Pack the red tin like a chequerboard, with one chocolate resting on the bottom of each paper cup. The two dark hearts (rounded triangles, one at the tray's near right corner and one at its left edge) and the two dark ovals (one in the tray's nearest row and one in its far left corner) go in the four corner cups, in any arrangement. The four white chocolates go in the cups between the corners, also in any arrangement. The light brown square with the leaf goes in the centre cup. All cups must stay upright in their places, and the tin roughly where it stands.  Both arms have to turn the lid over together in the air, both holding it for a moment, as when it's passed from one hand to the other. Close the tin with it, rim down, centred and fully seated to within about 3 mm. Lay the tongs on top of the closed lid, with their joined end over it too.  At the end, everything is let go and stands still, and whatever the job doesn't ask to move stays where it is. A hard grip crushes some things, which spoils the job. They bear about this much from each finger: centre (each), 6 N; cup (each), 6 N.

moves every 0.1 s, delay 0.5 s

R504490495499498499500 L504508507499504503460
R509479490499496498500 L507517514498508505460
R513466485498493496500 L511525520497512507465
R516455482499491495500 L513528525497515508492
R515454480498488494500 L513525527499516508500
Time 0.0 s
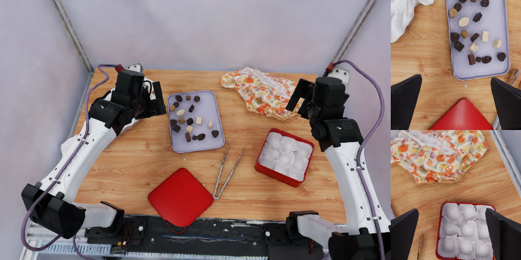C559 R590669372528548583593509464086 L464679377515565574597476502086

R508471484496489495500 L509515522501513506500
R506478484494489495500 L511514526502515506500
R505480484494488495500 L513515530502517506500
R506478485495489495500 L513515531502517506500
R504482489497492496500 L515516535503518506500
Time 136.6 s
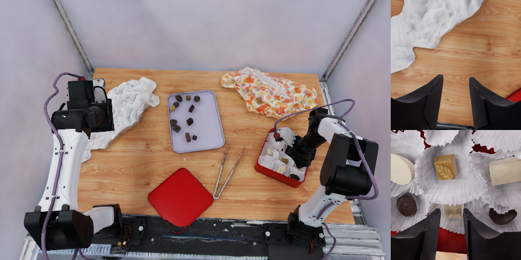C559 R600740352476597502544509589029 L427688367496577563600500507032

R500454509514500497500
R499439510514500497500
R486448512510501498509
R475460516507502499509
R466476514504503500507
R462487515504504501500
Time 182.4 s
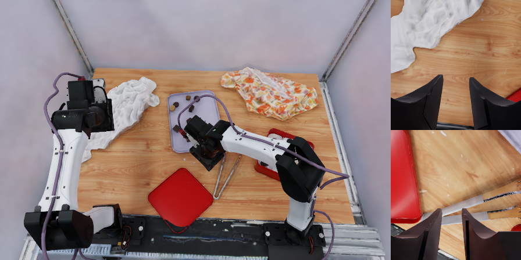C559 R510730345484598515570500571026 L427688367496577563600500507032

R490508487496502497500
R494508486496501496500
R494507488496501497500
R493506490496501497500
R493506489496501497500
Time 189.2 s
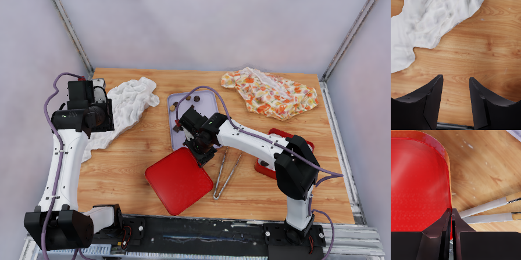C559 R505720346469595509577519560002 L427688367496577563600500507032

R501458526509497526498
R503456529511496527498 L508501496502501499519
R504454534513496528498 L517502492504502499519
R502458529513495525498 L518502492504502499514
R504459529515495524498 L527502489507502498500
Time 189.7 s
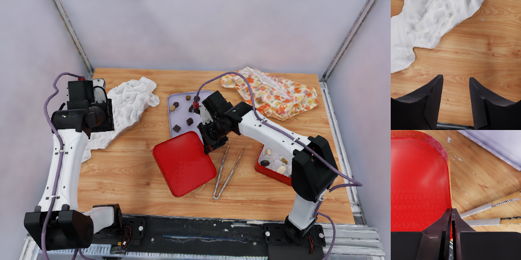C559 R509713355450586513575536556002 L427688367496577563600500507032

R503459527516495524498 L531502488509501497500
R504458529518494524498 L537506485510501496500
R501461522516494520498 L528503490508500497500
R504461525518495519498 L526501493509498496500
R504463525518494519498 L527502493509497496500
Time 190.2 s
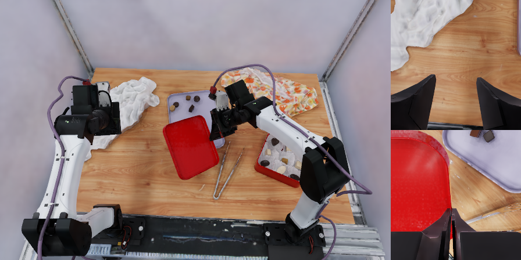C559 R515707367433572520568548555002 L432688364500575566600498502050

R507465528519494520498 L535505489510499496500
R505466523518494517498 L527503491509499497500
R506470523518495515498 L524500493510496496500
R504474521518494514498 L524501494511495496500
R506476523518494514498 L533503490512497496500
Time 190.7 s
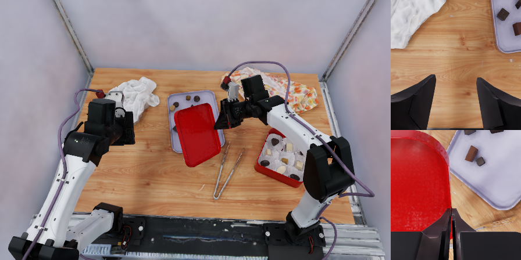C559 R518703374422558525559553560002 L446689358507569572600494496050

R504479519516494511498 L526503493509497496500
R507482521515495510498 L523501495510495496500
R507485520515494509498 L523500496511493495500
R507485521516494510498 L532502491512496495500
R507486517514495508498 L525502493510496496500
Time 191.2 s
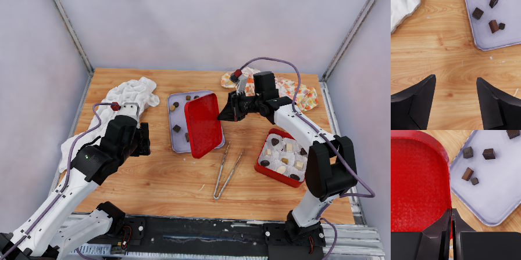C559 R521698382415543531551553568002 L461690350517560578599491486050

R507486517514495508498 L523502496510494496500
R506485515515495507498 L525502496511494496500
R507486517515495507498 L533503491513496495500
R507487514513496506498 L526503494510497496500
R507487513513496506498 L524502496511495495500
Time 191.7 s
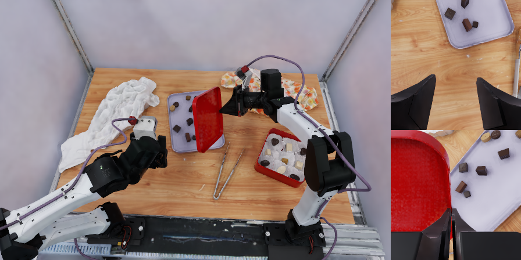C559 R524697389412534534547550573002 L475692343525551582597487478050

R507486512513496505498 L525499496512495494500
R507487512513496505498 L533501490513497495500
R506489510511496504498 L526500492511498495500
R506489509510496504498 L527502501512497495500
R505487507510496504498 L526502507512497494500
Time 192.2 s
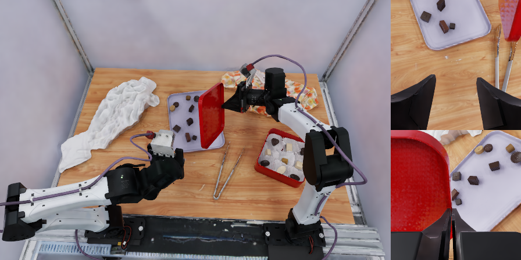C559 R526697394410527535544546577002 L486694339528543586596486476050

R505486507510497504498 L528499508513499493500
R505485506510497503498 L528498506513500495500
R504486505509497503498 L518496505510500496500
R504488504507497502498 L512494509509499497500
R504488504507498502498 L506495512507499497500
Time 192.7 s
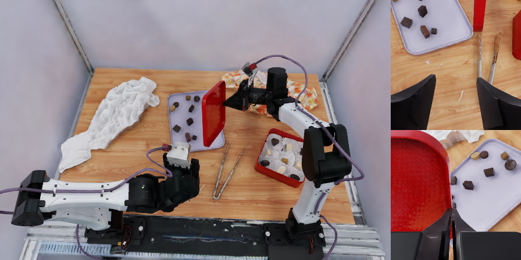C559 R527698397409523534541544580002 L499696335532532589595484472050

R504488504507498502498 L504499514507499499500
R504487503507498502498 L502502514506499500500
R504488503506498502498 L503503513505500501500
R502490502505498501498 L504503510504501501500
R500492501504499501498 L504503510504502501500
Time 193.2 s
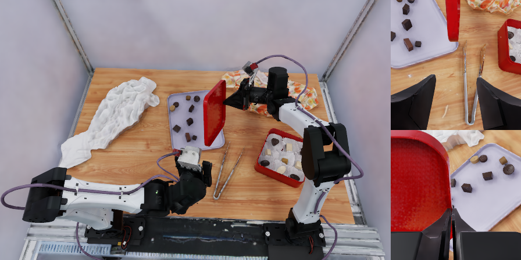C559 R527697397408521534540542581002 L508695336537521591592481467050

R499494501 L503505509503502501500
R499495502 L502505507502501502500
R499496501 L501504504
R499497500 L500504502
R500498500 L499504502
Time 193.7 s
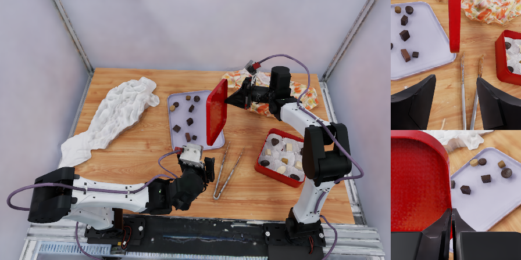C559 R529695398408518534538540584002 L510695341537515592592481467050

L499504502
L499504502
L498505502
L498504501
L498503500
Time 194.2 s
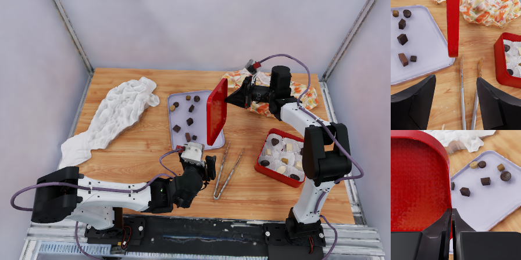C559 R528694398407517534538538584002 L511695342537514592592481465050

L499502500
hold
hold
hold
L502502507
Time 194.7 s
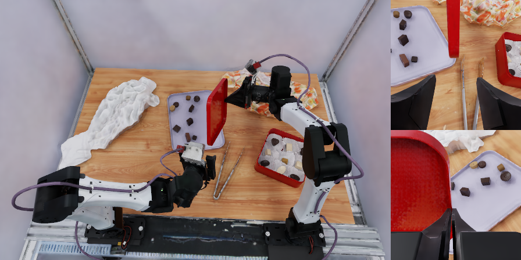C559 R528694398407517534538538584002 L510696343537514592592482465050

L505504514
L507504520
L510502520
L512497517501501497500
L513492514502502496500
L513488511502502495500
L513485510502502494500
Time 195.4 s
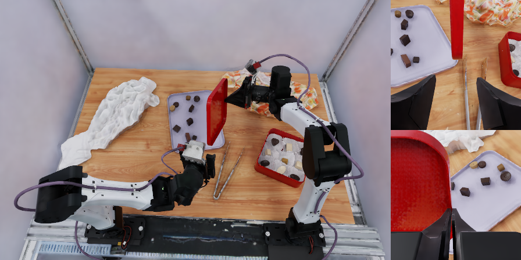C559 R528694398407517534538538584002 L510699346535516592593484467050

L512484510502501494500
L513484511502501495500
L513484511502500495500
L512483509502501495500
L510483506502501495500
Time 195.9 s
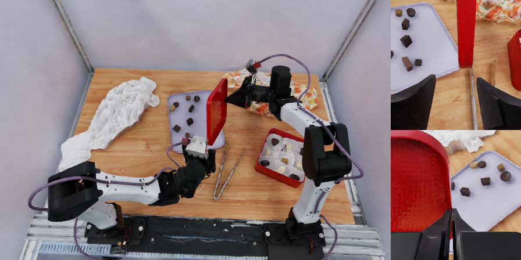C559 R528694398407517534538538584002 L511703351535517592593486467050

L509483504502501495500
L509483503502500495500
L509483502502500495500
L508484502502500495500
L507485502502500495500
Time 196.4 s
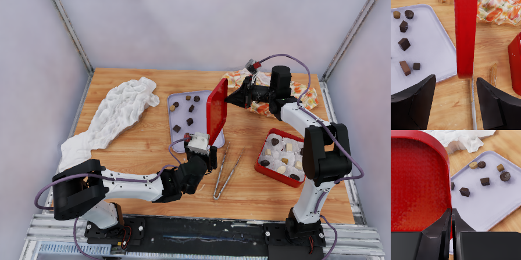C559 R528694398408517534538538584002 L513703354536517592593486466050

L504491501501500497500
L502496500
hold
hold
L500501499500500500460
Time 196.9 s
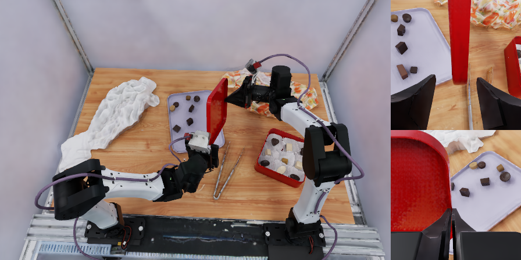C559 R529694398408517534538538584002 L514700355536514592593484466050

L500501499500500500460
L500501499500500500461
L500501499500500500487
L499501500500500500487
L499501500500500500487
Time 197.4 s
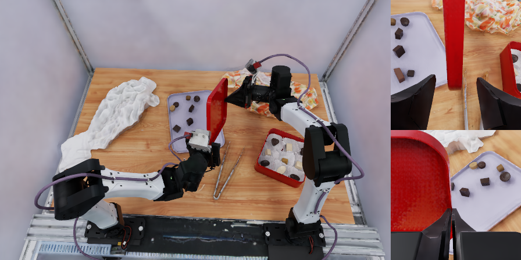C559 R529694398408517534538538584002 L515699355537514592592482466040

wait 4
R500500500500500500526
R500500500500500500526
R500501500499500500523
hold
hold
hold
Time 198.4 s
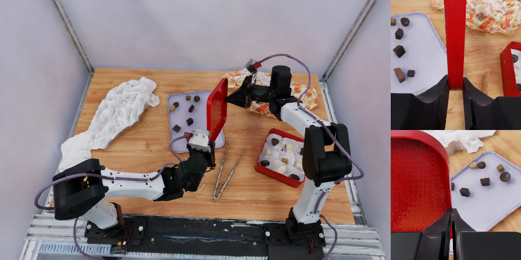C559 R529694398408517534538538584004 L515699355536513592592482466014

hold
R513499495
R527497491
R539495485499503498500
R545496479498505496500
R534502476497504496500
R528508473494508494500
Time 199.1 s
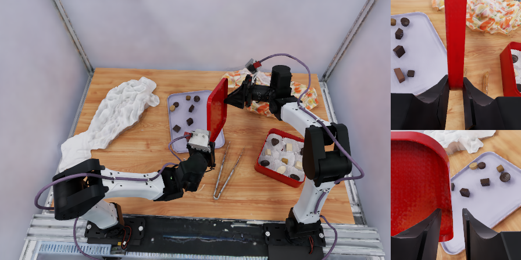C559 R529694398408517534538538584027 L515699355537513592592482466014

R528515473491513492500
R533518473488518490500
R537516476488522488500
R540516478488524487500
R540521477486524486500
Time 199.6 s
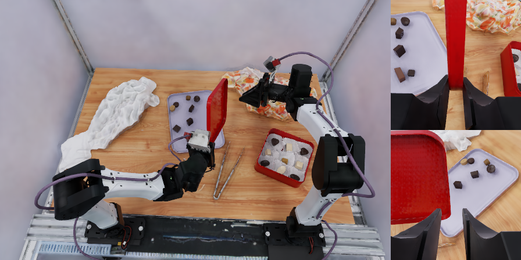C559 R544686394412519543547536580027 L515699355536514592592483466014

R541524477485524485500
R542525477484524485500
R542526476483524484500
R543526475483524484500
R543525475483524483500
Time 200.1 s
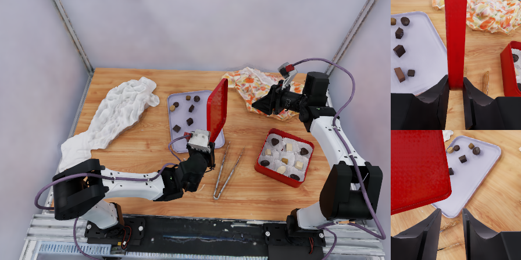C559 R555684384427532561569536563027 L515699355537514592592483466014

R545522475484524483500
R545518476484524483500
R546513476485524483500
R546509477486523482500
R546509476486523482500
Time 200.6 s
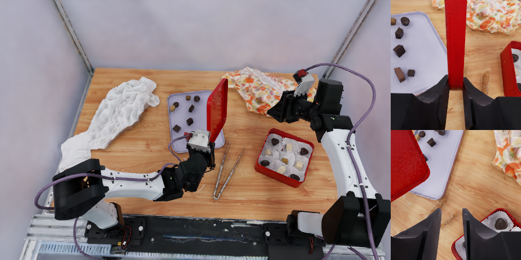C559 R568684376453550573588531536027 L515699355537514592592483466014

R546509475485523482500
R545509475485523482500
R534509482488517487500 L508500500502502507490
R523509489491511491500 L516501500504504514490
R514509494494507495500 L524501500507507521490
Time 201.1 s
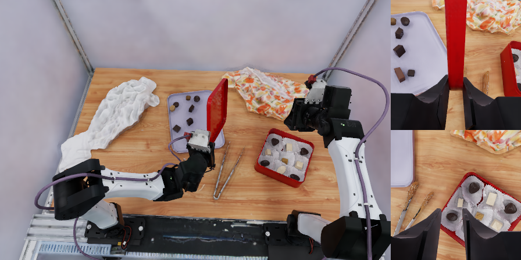C559 R582685366484567573599515508027 L515699355537514592592483466014

R509507498496504497500 L531498500509508524490
R506505501498503498500 L532495500510509525490
R505505502498502499500 L531494501511509525490
R504504502 L531495501511509526490
R503504502 L531496501512510526490
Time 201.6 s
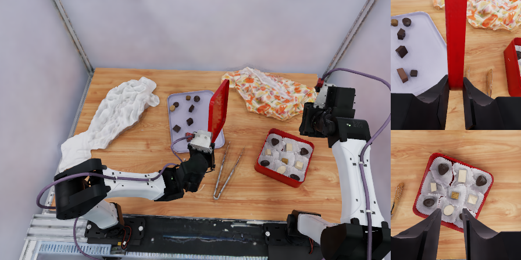C559 R591686360505575566599502490027 L517701355537515592593493463014

R502504502 L531496501512510527490
R500504502 L531496501512510527490
R500502502 L531496501512510526490
L532496500513510526490
L531498500513510526490
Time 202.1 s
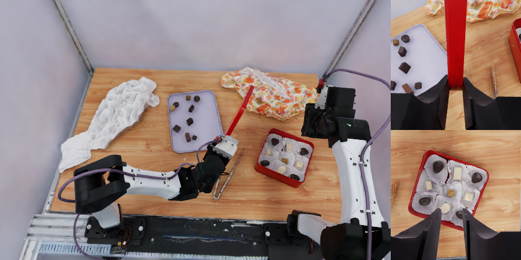C559 R593687359508576565599500488027 L527702354543516589585525454014

L532499500513510526490
L532499500514510526490
L532498500514510525490
L531499499514511525490
L531499499514511525490
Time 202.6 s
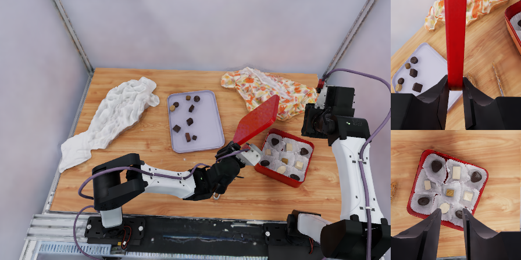C559 R593688360508577564599500487027 L537703354549517586567556451014

L532498500515511524490
L533499500515511524490
R497499501 L536499498515512524490
R496499501 L537498496516513523490
R497499501 L535498497516512523490
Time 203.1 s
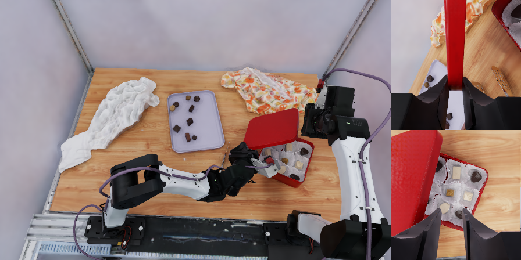C559 R593688360508577564599500487027 L547706354554519582540580455014

R498500501 L533499498516512523490
L532500499517511522490
L531500499517512522490
L526505498514510518490
L522508498512508513490
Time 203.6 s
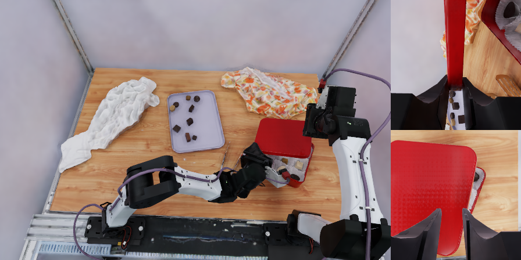C559 R594687359509577564599500486027 L557708353559521578509594468014

L518506498509506508490
L514503498506504503490
L511498498503502499490
L509496498502501497490
L508500498501501496490
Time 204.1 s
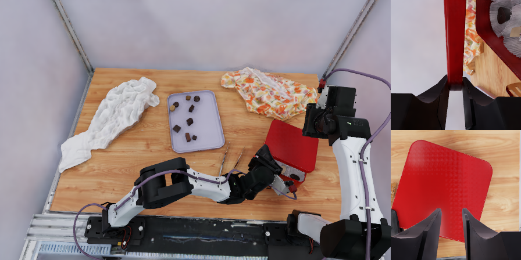C559 R594687359509577564599500486027 L565713353562524574479597486014

L508502498501501496490
L506504499500501496490
L505504498500501497490
L505503498
L504502499
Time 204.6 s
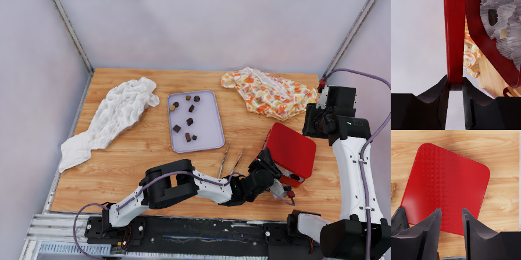C559 R594687360509576564599500486027 L566717353563524574474596492014

L504502499
L503502499
L503502499
L503502499
L503501499
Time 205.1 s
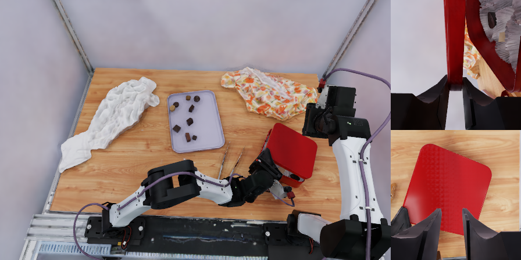C559 R594687360509576564599500486027 L567718353564522574475597492014

L502500499
L502499499
hold
hold
hold
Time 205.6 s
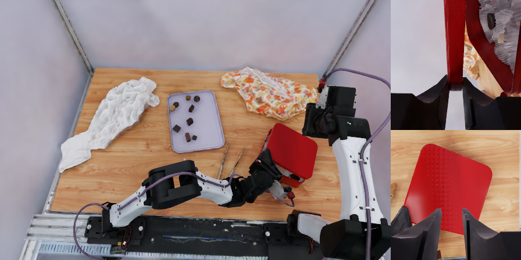C559 R594687360509576564599500486027 L567718353564522574476597493014

hold
hold
hold
hold
hold
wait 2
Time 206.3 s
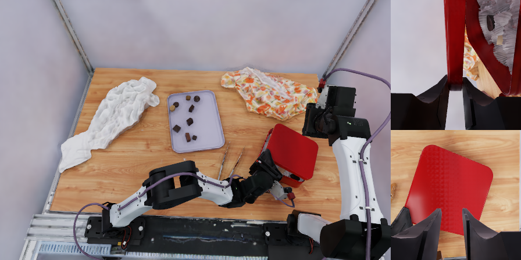C559 R594687360509576564599500486027 L568718352564522573476597492014

L495502499500500499490
L490505498501500498490
L490505498
L488508497501500496490
L488509497502500496490
L488511497502500495490
L490510497502500496490
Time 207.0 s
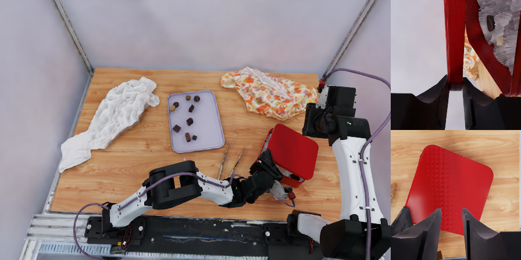C559 R594687360509576564599500487027 L568718352564522573477597492014

L491510497502500496490
L491510497502500496490
L491511497502500496490
L491512497502500496490
L491509497502500498490
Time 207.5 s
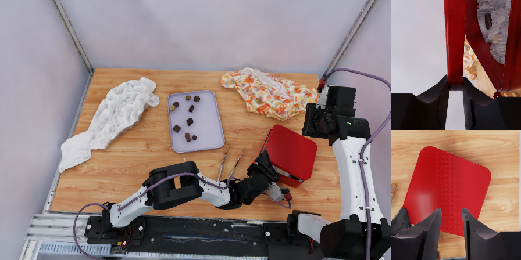C559 R594687360509576564599500487027 L565721352565518574481598493014

L492506497
L493504498
L493504498
L493505499
L493505499
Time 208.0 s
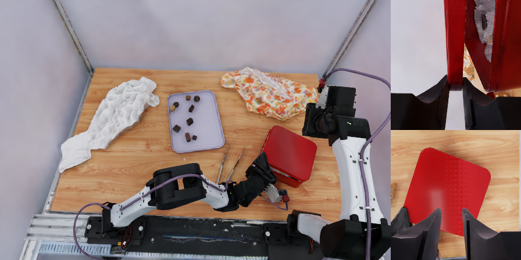C559 R594687360509576564599500487027 L565723352566514574486599494014

L494505499
L496503499
L497502500
L498502500
hold
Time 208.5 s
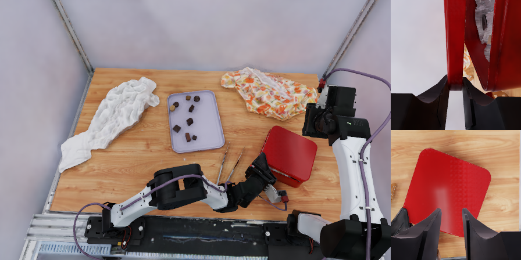C559 R594687360509576564599500487027 L564723351567513573487599494014

hold
hold
L499501500500500501514
L499502500500500501510
L499501500500500501509
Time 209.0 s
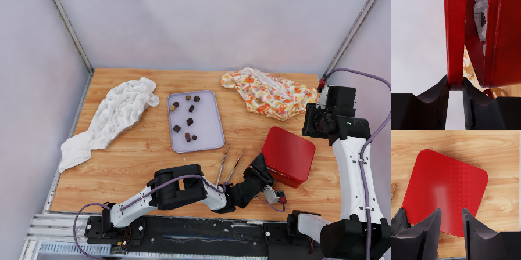C559 R594687360509576564599500487027 L563724351567512574487599495014

hold
hold
hold
L498503497
L496505495
L493505491
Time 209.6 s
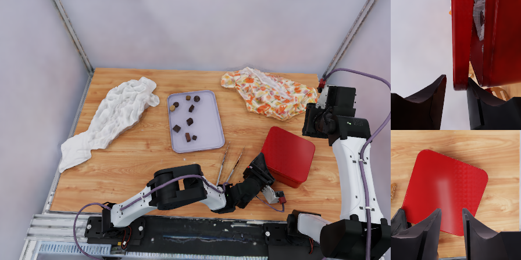C559 R594687360509576564599500487027 L563724351567512574487599495023

L491503489
L493499492
L493498492
L494494493500499497500
L494491494500499496500
L497489495500499496500
L497487496500499496500
